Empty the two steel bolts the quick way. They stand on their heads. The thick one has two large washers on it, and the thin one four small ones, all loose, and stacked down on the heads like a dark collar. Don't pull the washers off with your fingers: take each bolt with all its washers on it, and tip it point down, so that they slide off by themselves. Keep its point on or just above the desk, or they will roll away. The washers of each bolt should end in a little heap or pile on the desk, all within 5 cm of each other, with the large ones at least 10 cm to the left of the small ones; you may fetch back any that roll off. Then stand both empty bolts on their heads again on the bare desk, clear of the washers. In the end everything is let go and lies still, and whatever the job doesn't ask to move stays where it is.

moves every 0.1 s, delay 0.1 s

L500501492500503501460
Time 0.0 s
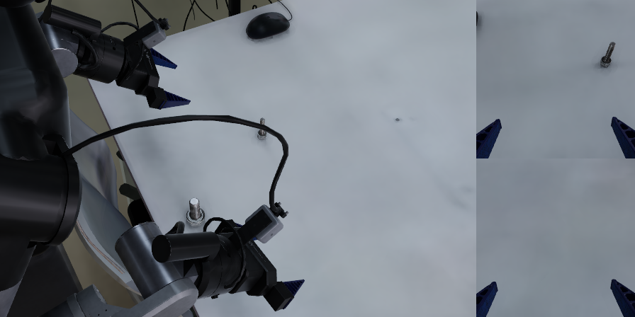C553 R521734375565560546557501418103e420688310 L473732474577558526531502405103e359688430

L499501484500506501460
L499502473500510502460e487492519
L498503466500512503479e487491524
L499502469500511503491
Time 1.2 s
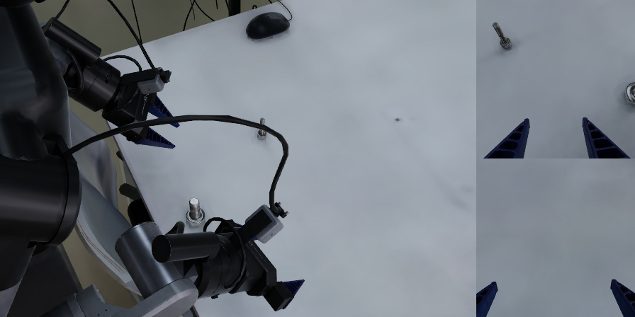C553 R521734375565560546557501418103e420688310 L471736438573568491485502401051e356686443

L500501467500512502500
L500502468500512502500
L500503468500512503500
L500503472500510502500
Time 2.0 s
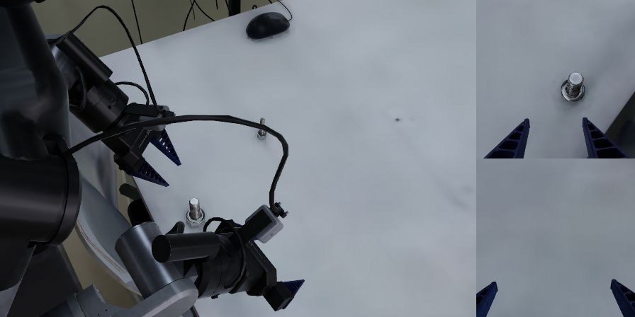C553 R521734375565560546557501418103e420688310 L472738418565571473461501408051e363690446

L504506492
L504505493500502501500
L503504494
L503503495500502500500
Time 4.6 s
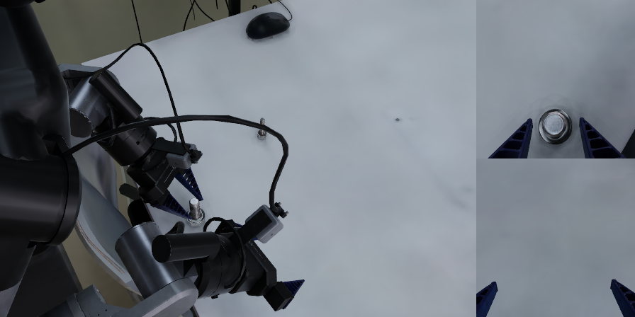C553 R521734375565560546557501418103e420688310 L481750409562572470457500410045e376695446

hold
hold
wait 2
R499500501500499500460 L501500499500500500460
R499500503500498500460 L501500500500500500460
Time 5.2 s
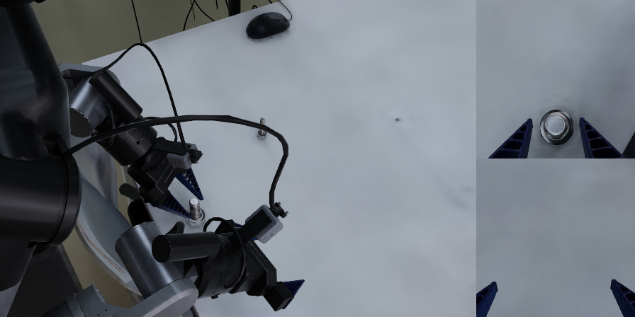C553 R521734375565560547558501418090e420688309 L482750409563572470457500410032e376695446

R497500506500497500460 L500500500500500500469
R496501509501496499475e513496482 L500500500500500500483
R494502512501494499487e517495477 L500497500500500500483
R493502515501492500500 L500494500500500500483e502499507
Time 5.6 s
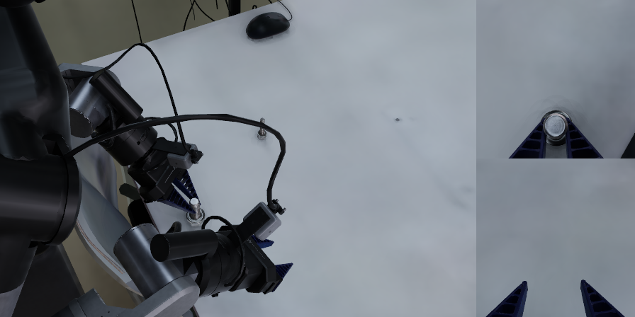C553 R519735378563559550562501422047e423687305 L482750409562572470457500410018e377695447

R492501517502491500500 L501487501498499501490e504499510
R493502517501491499500 L503482502496499501490
R492503517501491499500 L507484506491496503490
R492502518501491499500 L508490511488493506490
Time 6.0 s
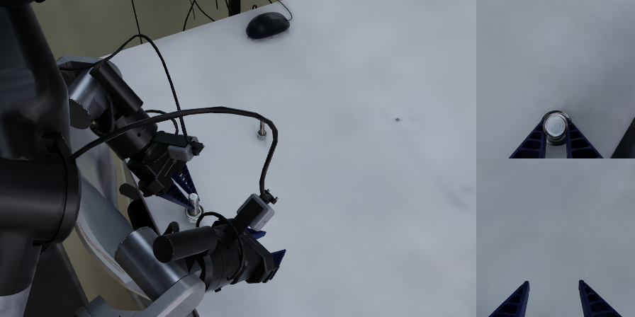C553 R517735385557557559571502430046e429686300 L482745409561572466460491409019e378695450

R492502517501491499500 L509495515486491508490
R492501517501491499500 L508497514485491508490
R492502517501491499500 L508498515485492508490
R491502517501491500500 L508498515485492508490
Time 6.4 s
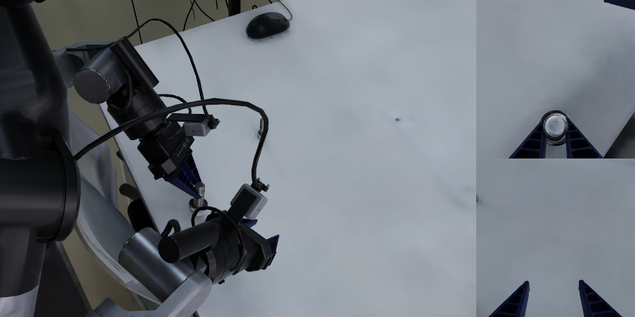C553 R513735392550555567580502439046e435686298 L485744413556571457473467410019e383695454

R491502517501491500500 L509498516485491509490
R492501517501491499500 L508497514485491509490
R492502517501491499500 L509497514485492508490
R492502517501491499500 L509498514485492508490
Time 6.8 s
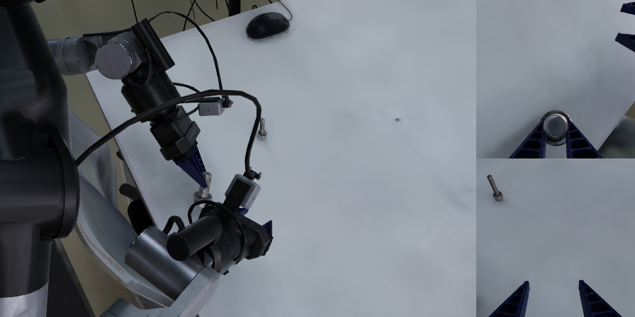C553 R510736399541554574587502450046e442685296 L487742418553567448489444418019e387694457

R492502517501491499500 L508498514485491509490
R492502517502490499500 L508498513484491509490
R492502516502490499500 L508497513484491508490
R493503516501491499500 L508498514485491508490
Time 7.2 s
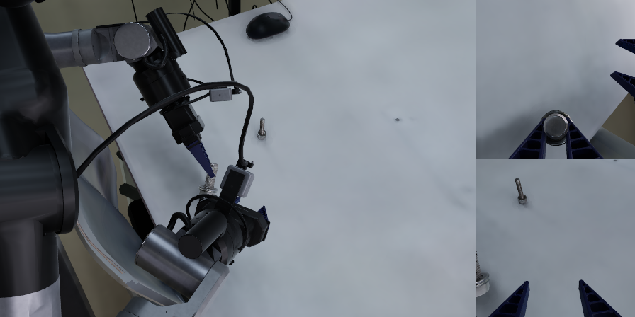C553 R507736405531551580593502462046e450685295 L490742424552560440507427432019e392694459

R492502517501491499500 L508498513484492509490
R492502517501491499500 L508497513484492509490
R492503516501491499500 L509497513484491508490
R492502516501491499500 L508497512484491508490
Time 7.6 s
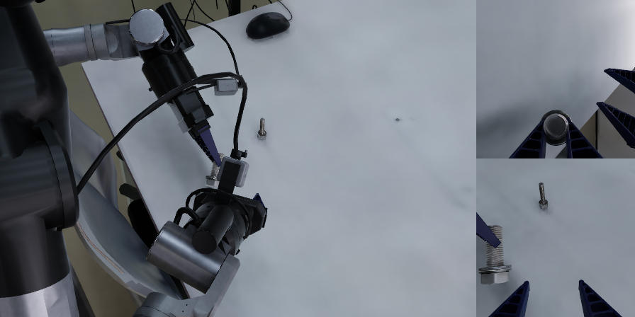C553 R503737412521549584597502474046e459684297 L493741429553552433524415453019e397694460

R492502516500491499500 L508498512484492509490
R492502516501491499500 L508497512484492509490
R493502515501492500500 L508497511485492508490
R495503511500493500500 L506498510488494506490
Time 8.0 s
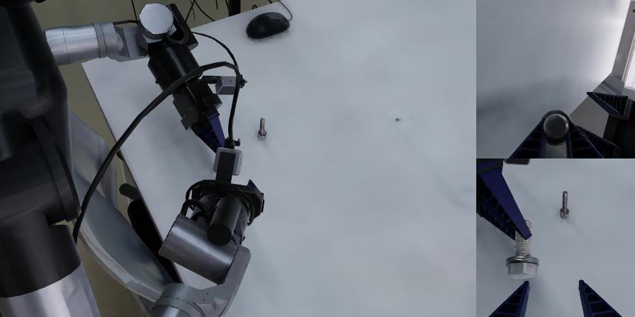C553 R500738419511548587599501486046e468682299 L496740433555543429539411476019e401693462

R496501510500495499500 L505498508490495505490e507496507
R498502505 L503498504494497503490e503497506
R497502505501497500500 L502499503496498503490
R497502505501496500500 L503498503495498503490
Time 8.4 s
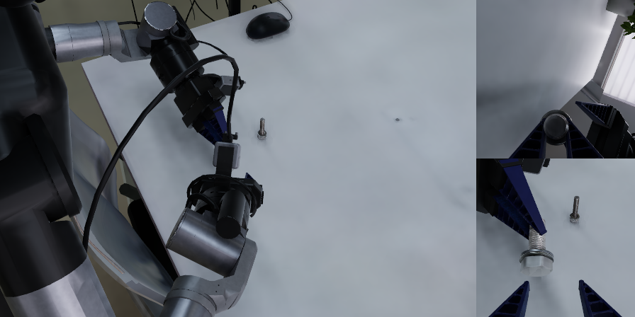C553 R498738422507547588600501492046e472682301 L497739436557539428545412487019e404692463

R498502505500497499500 L504498504494497503490
R497501505500497499500 L503498504494497503490
R496501506500497500500 L503497504494497502490
R498501504500497500500 L503497503495498502490
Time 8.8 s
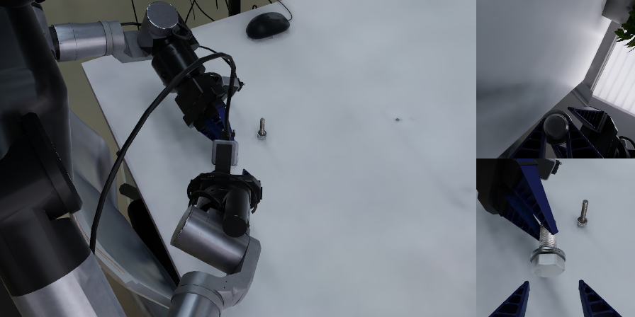C553 R497738424503547588600500496046e476681303 L499739438558536427549413496019e405692464

R499501502 L502498501497499501490
L501498500
hold
hold
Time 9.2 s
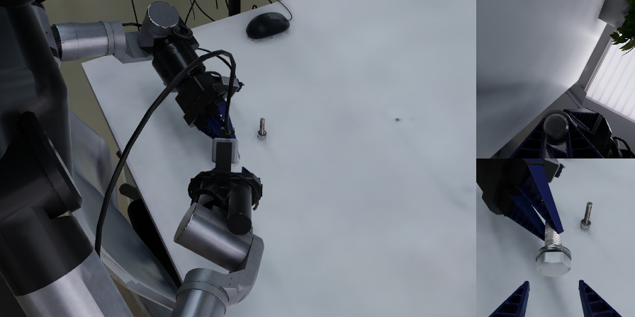C553 R497738425502547588600500498046e477680304 L499739438558535427550413499019e406691464

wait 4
R500500502
R500500505
R500500507
R501500507
R501500507
R501500507
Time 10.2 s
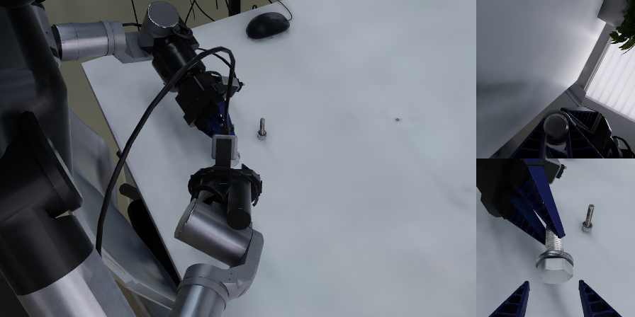C553 R497738428502547588600500498046e477682306 L499739438558535427550413499019e406691464

R501500507
R501500505
R501499502
hold
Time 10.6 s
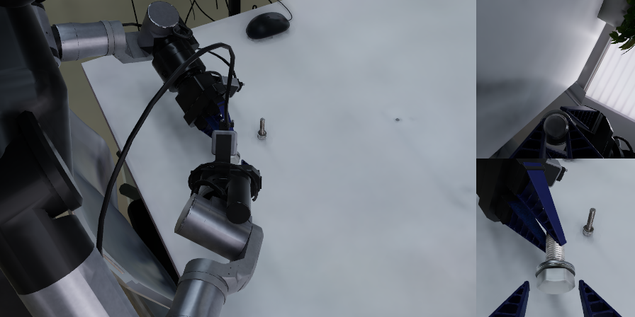C553 R497739430501547588600500498046e477683307 L499739438558535427550413499019e406691464

hold
hold
R501500500500501500460
R500500500500500500460
R499499501500500500467
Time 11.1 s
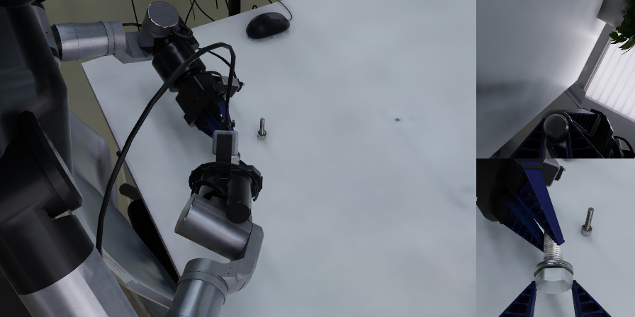C553 R497739429502547588600500498033e477683307 L499739438558535427550413499019e406691464

R500499501500500500467
R499500501500500500467
R499500500
hold
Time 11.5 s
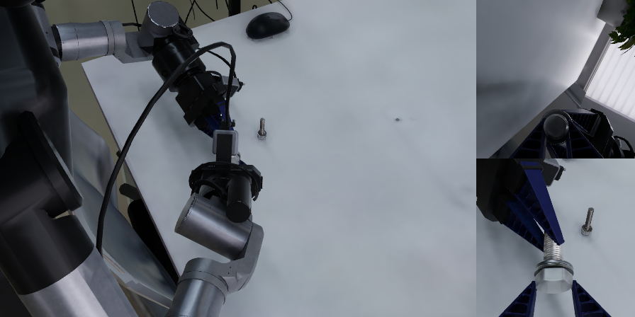C553 R497739430502547588600500498033e477683307 L499739438559535427550413499019e406691464

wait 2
L499500501500500500527
L497499502500500500527
L487495511500500500522
L477492520
R501507500498500500490 L472491525
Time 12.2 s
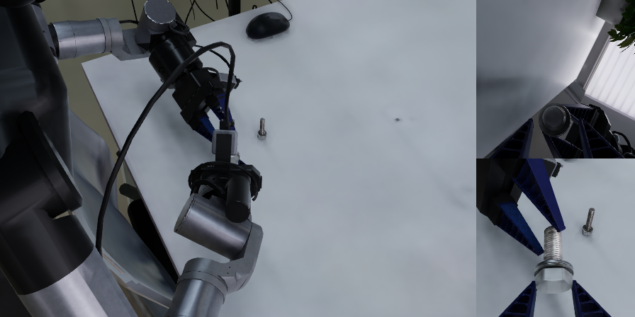C553 R497738430502547588600500498033e477683308 L495736442558534426550413499044e403691465

R501514500496500500490 L472491523
R501517499496500500490 L473491522
R501522499493500500490 L472491523
R501528499490500500490 L472491523
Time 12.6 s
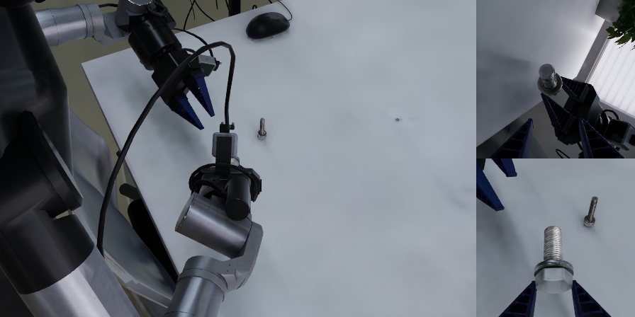C553 R497745429502553585600500498033e476685311 L484732451558534426550413499044e395689469

R502527501490501501490 L473492522
R503515500495501500490 L484496513
R503508501491500500490 L494499505
R503508501485500500490
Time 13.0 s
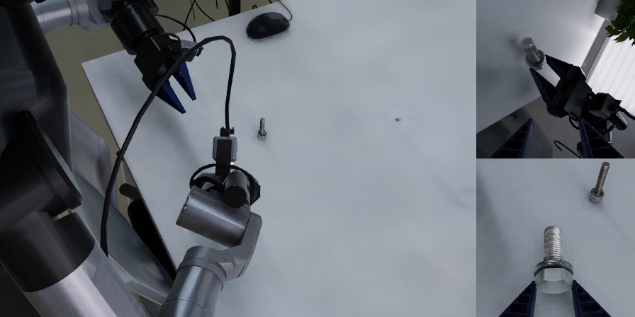C553 R497754429501565576600501498033e477687317 L477730456559534427550413499044e390688472

R503498506483500500490
R503491506483500500490
R503488507483500499490
R502489506483500499490
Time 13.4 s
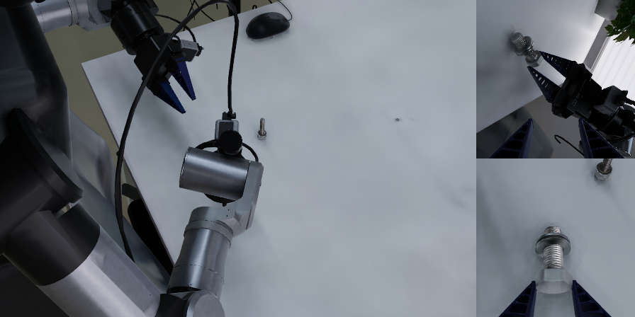C553 R497753430501582557600500497033e481686330 L477730456559534427550413499044e390688472

R501490507482500500490
R502492506482500500490
R502492507483500500490
R502495505485500500490
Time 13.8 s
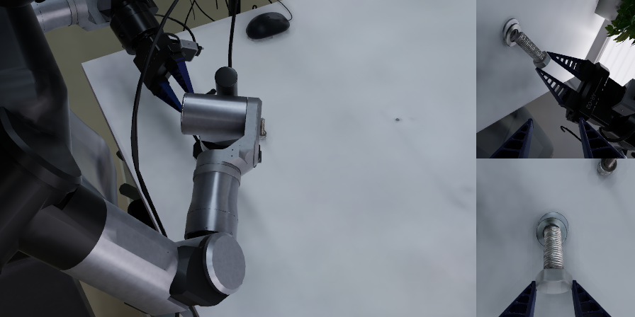C553 R497749433501594535600500498033e487682347 L477730456559534427550413499044e390688472

R503496504488500500490
R503497503489500500490e509481529
R502497503489500500490e508478529
R503496503489500499490
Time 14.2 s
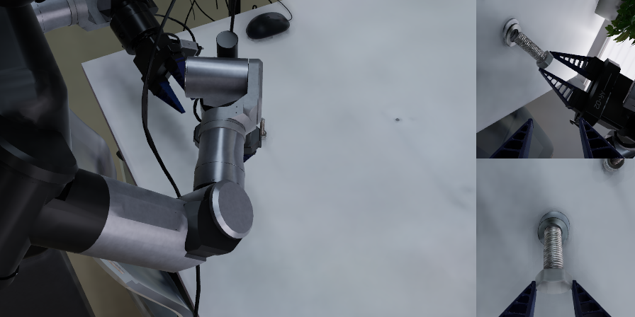C553 R497747435500598520600500498033e489675360 L477730456559534427550413499044e390688472

R502497502491500500490
R502499501496500500490
R503501499e504494502
R502501498e504495500
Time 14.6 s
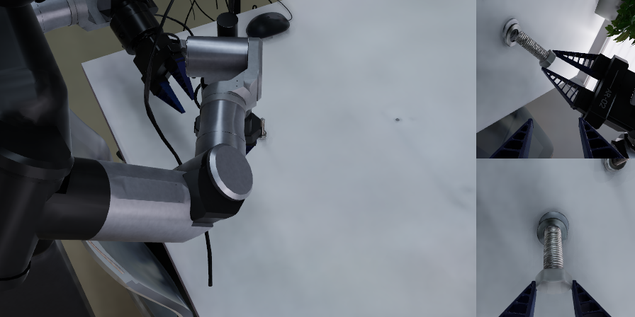C553 R497747435499599513600501498033e489671367 L477730456559534427550413499044e390688472

R503500498
hold
hold
hold
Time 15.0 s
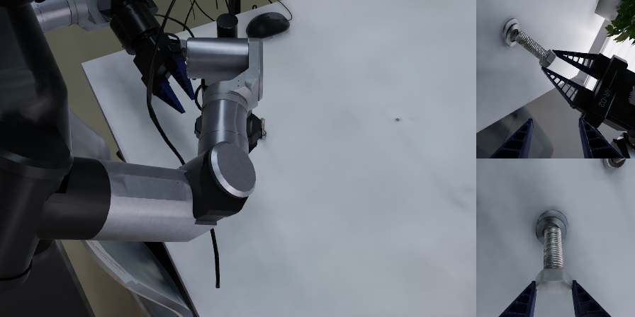C553 R497747435500599513600500498033e490670366 L477730456559534427550413499044e390688472

R501497499
R501493498
R500488498502500500490
R500485497504500500490e514494485
R500490496510500500490e516500470
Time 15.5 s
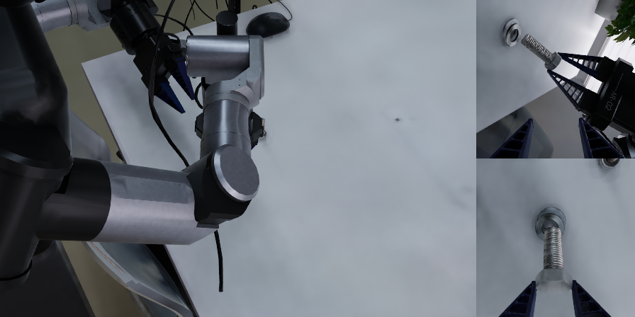C553 R497743434499599515600501497033e492671362 L477730456559534427550413499044e390688472

R501494497515500498490
R497498496517500499490
R496498498518499500490
R498498497519499500490
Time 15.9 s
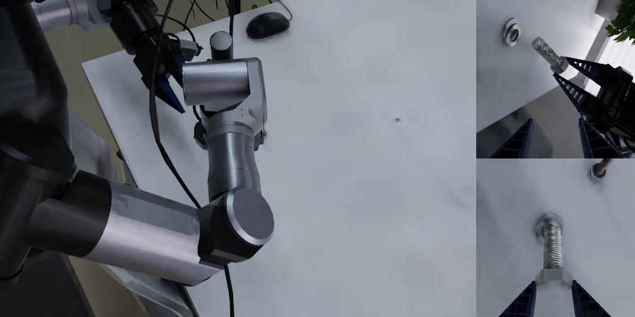C553 R498741433502593537600499497033e495674346 L477730456559534427550413499044e390688472

R498497497519499500490
R497497496518500501490
R498497497518500500490
R499498496519500500490 L505502496
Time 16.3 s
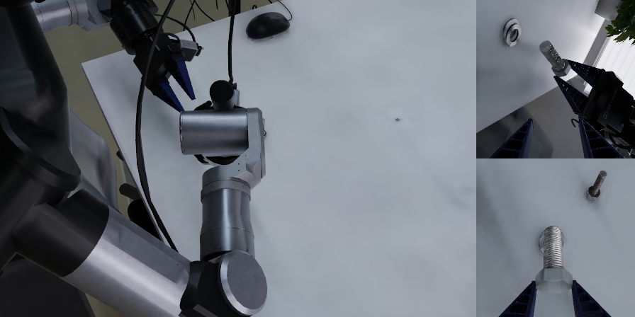C553 R498740432502580561600500498033e491678327 L477730456559534427550413499044e390688471

R498498496519500500490 L510504492
R499498495517501500490 L520507484
R499498496516501500490 L526510479
R500498497511500500490 L520507483
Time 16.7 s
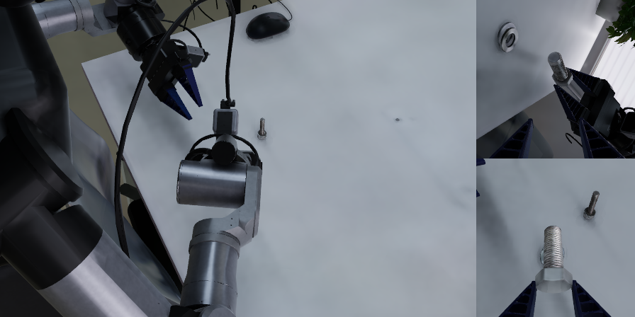C553 R497739431502561579600500498033e485680314 L483733451559535427550413499044e393689470

R500500496510500500490 L520507484
R499499498512500500490 L522509484
R499502495510501501490 L522507481
R500502497505500500490 L513504490
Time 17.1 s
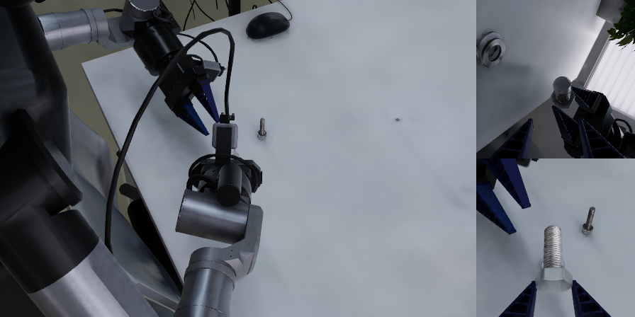C553 R497738430502548588600500498033e483679308 L491736444559534427550413499044e399691467

R500502499 L511503492
L511505492
L512504490
L510504493
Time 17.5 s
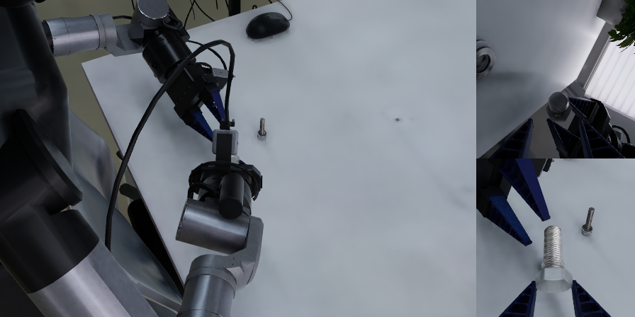C553 R497739430502548588600500498033e483678307 L495737441558534427550413499044e403691465

L508503494
L506502495
L506502495
L507502496
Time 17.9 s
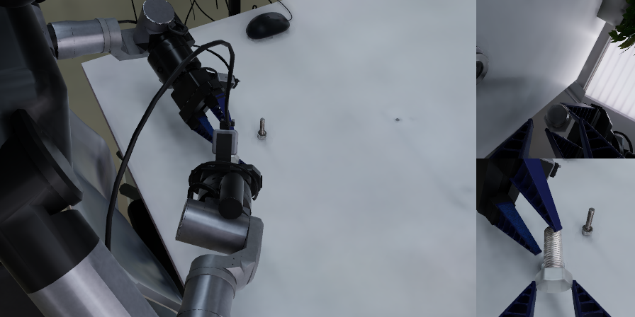C553 R497739430502547588600500498033e483678307 L497738439558534427550413499044e405691464

L506502496
L505502496
L504501497
L502500499
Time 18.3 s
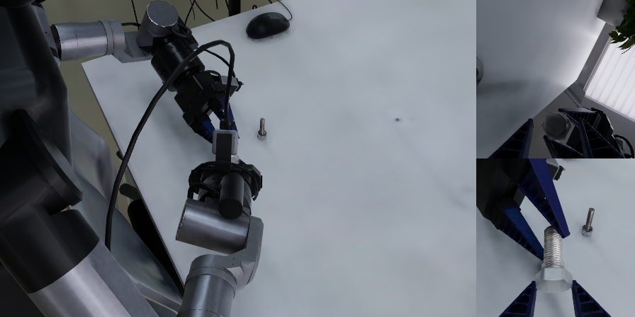C553 R497739430502547588600500498033e483678307 L499738438558534426550413499044e406691464

L502500500
hold
hold
L501501500501500500460
L501501499500500500460
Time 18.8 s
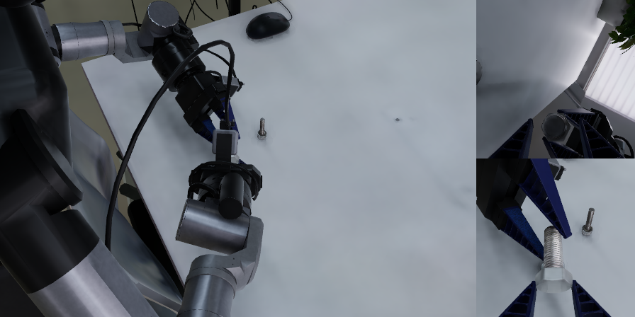C553 R497739430502547588600500498033e483678307 L499739438558535427550413499031e406691464

L501500499500500500469
L500499500500500500483
L500499500500500500483
L500500500500500500483
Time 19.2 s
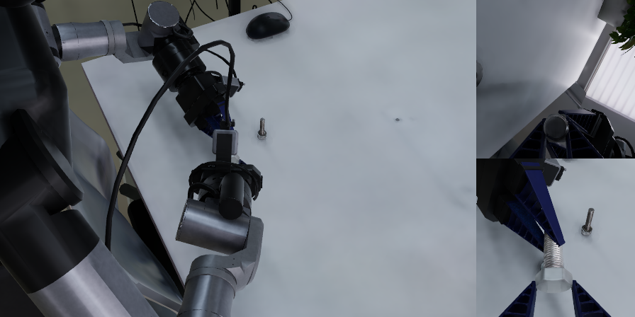C553 R497738430502547588600500498033e483678307 L499739438558535427550413499019e406691464

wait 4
R499500498500500500517
R499500497500500500517
R499498491500500500515
R500497485 L500500502502500500490
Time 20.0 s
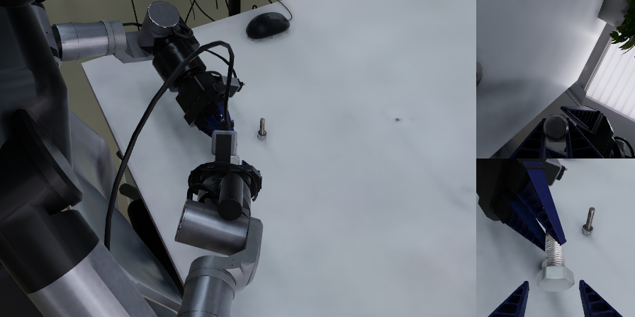C553 R497738428502547588600500498049e483677306 L499739438558535427550413499019e406691464

R502497487 L500501508507500499490
R503498491 L500502513512501498490
R505500502499501500500 L499503518517502498490
R507502511 L499503520519502498490
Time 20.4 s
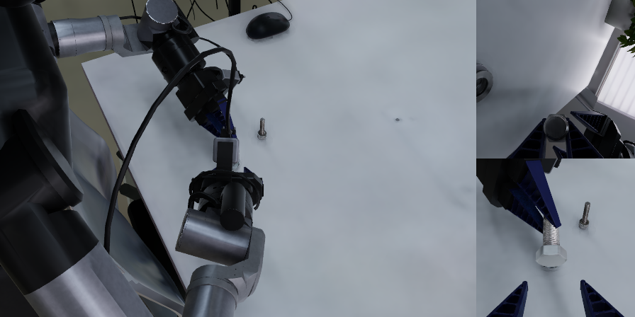C553 R498738425502548588600500498049e484676304 L499740443558545432549414485019e404691466

R510502516499502501500 L500503521520502497490
R512503515 L500503520520503497490
R512502515499502500500 L500502520519503497490
R511503515498502500500 L500502520519502497490
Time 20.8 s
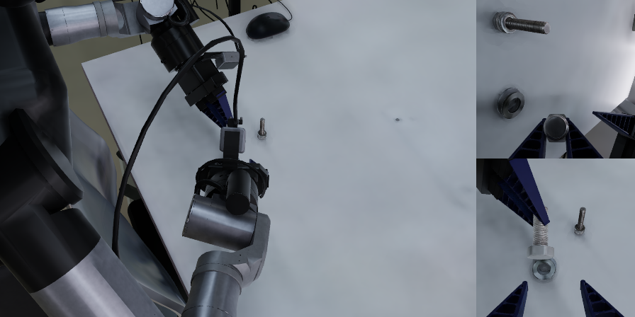C553 R501739431503549587600500496049e485678310 L499742451558560445545420460019e400689470

R511503516 L499503521520502497490
R512502516499502499500 L499502520520502497490
R511503515498502499500e500506517 L500502520519502497490
R510502515 L500502519519502497490
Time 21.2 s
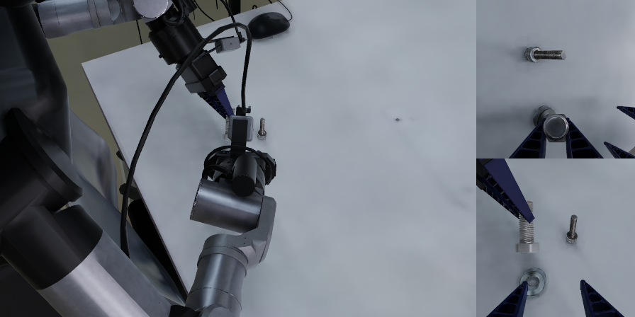C553 R505740438505551586600500494049e486681317 L498743460559571462541433437019e396688472

R512502515499502500500 L500502520519502497490
R511503515498502500500 L500502520519502497490
R510503515 L500502521520502498490
R512502516499502500500 L500502520520503498490
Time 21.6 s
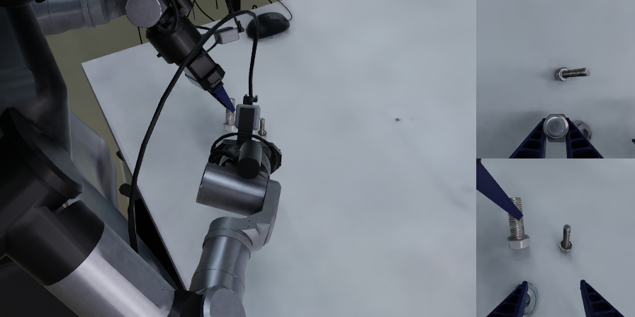C553 R509741444507553585600500492049e487682324 L498745470561578482537453420019e393687473

R511504515 L501501519519503497490
R509504515498502500500 L500502520519502497490
R508507514 L500502519519502497490
R505507515 L500501517518502497490
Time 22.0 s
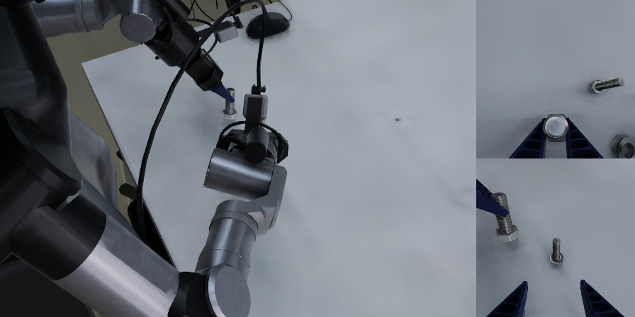C553 R512742451508554584600500490049e488682331 L498746479563578503533476409019e391687472

R504506508 L500500509511501498490
R501506507 L501501508508501498490
R502506508 L501501511510501498490
R501506509 L500502510510501499490
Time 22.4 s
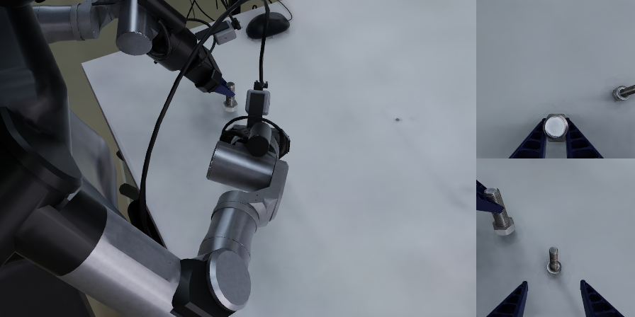C553 R512745454509555583599500490049e488682336 L498747484565575514531491405019e389688470

R502504506 L500501506507501499490
R501503502 L501502504504501499490
L500504503503501499490
L500505503503501499490
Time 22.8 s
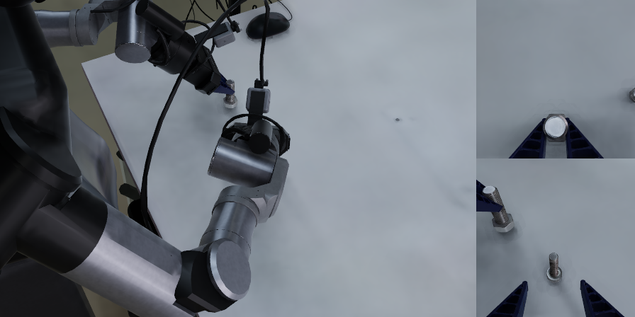C553 R513746456509555583599500490049e488682338 L498748485566573518530497405019e389689469

L500506503503500500490
L500506503503500500490
L500502501
hold
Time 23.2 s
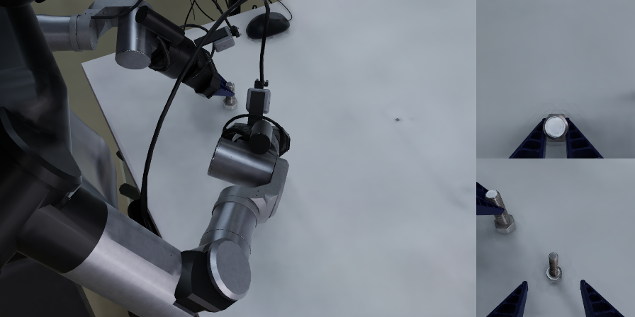C553 R513746456509555583599500490049e488682338 L498751486566572520530500405019e388690468

hold
hold
R500501503500500500489 L500499500500500499527
R500503505500500500489 L500498500500500499527
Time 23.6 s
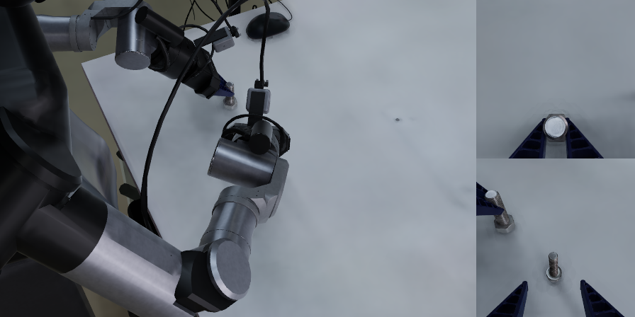C553 R513746456509555583599500490045e488682340 L498750486566572520530500404022e388690468

R500506511500500500493 L494492498500500500522
R501509513 L488487497500500500505
R501506509 L491490498
R502505506 L492493498
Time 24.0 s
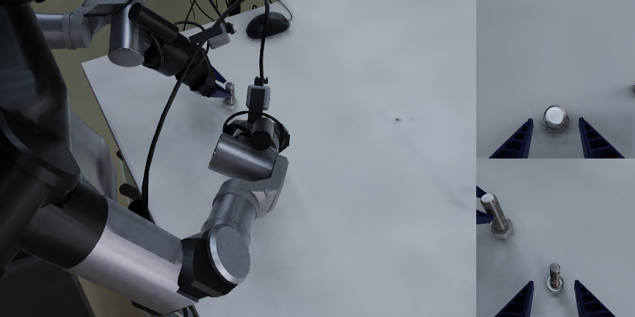C553 R513749460509555583599500490038e488682344 L495747485567572520529500404044e385689468

R501504506 L492492498
R500504507 L492492498
R500504505 L493493498
R500503504 L494495498
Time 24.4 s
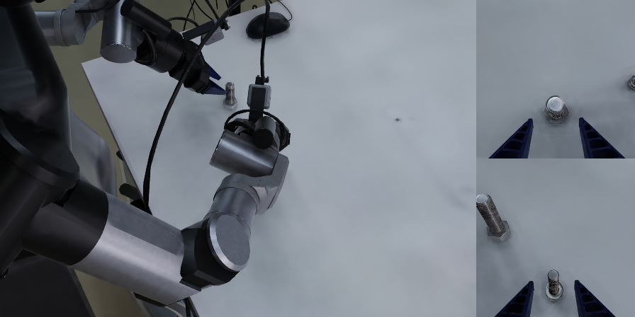C553 R513750463509555583599500490038e488681347 L492744484567572520529500404044e382688468

R500502503 L495496499
R500502504 L495496499
R500502504 L494496499
R500502503e504495506 L495496499
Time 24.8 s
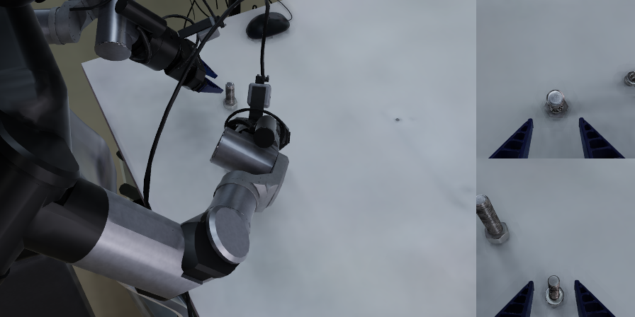C553 R514751464509555583599500490038e488681349 L491742484567572520529500404044e380688469

R500501502e504495503 L497498500
hold
hold
hold
